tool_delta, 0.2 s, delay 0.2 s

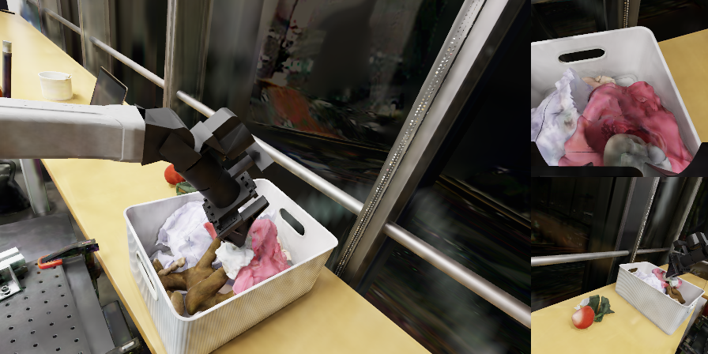R 21 375 422, 62 72 30, 43 0 -90, 55. Camera 560, 11 49 87, 97 -22 0

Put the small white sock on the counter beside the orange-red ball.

R493499522500503500499
